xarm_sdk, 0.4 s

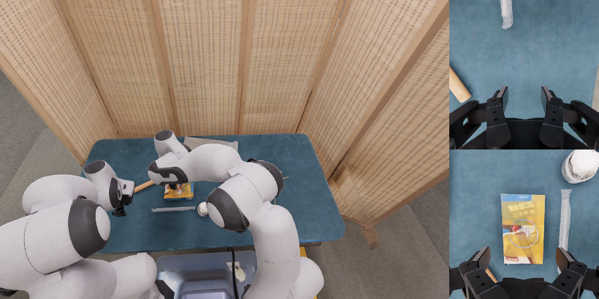R 481 177 128, 0 0 -100, -100 -8 0, 85. L 332 388 110, 0 -1 -100, -99 -10 0, 44. Camera -113 -68 1098, 64 1 -77, 4 -100 2
right.set_servo_cartesian([481.3, 176.7, 127.9, 179.9, 0.0, -85.3])
right.set_gripper_position(849)
left.set_servo_cartesian([331.5, 388.1, 110.1, 179.8, -0.3, -84.2])
left.set_gripper_position(437)

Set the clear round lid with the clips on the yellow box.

finish()
